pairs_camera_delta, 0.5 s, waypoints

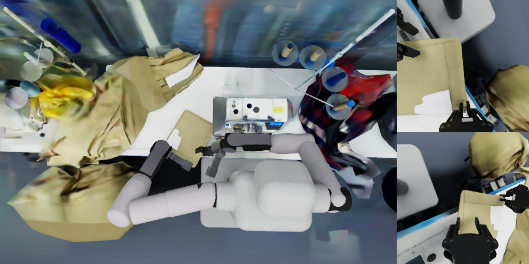R 14 111 1364, -50 22 84, -84 -36 -40, 38. L -172 111 1391, -6 12 99, -51 85 -13, 9. Camera 1416, 0 -15 -99

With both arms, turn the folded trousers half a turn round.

R: position x=+16 y=-29 z=+10 rotation rx=+2.6 ry=+1.5 rz=-3.5 grip=-1 | L: grip=-9
